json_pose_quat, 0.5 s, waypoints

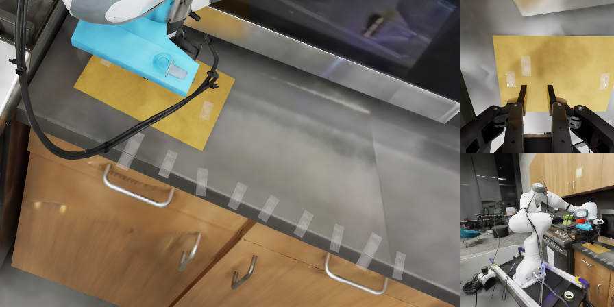R 502 -198 189, 5 -5 -100, -48 -88 2, 30. Camera 3 2 1008, 39 -33 -86, -13 -95 30
{"arm": {"position": [0.502, -0.198, 0.189], "rotation": [0.019, 0.968, -0.248, 0.029], "gripper": 0.030}}

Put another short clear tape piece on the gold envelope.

{"arm": {"position": [0.385, -0.226, 0.193], "rotation": [-0.002, 0.975, -0.221, -0.001]}}
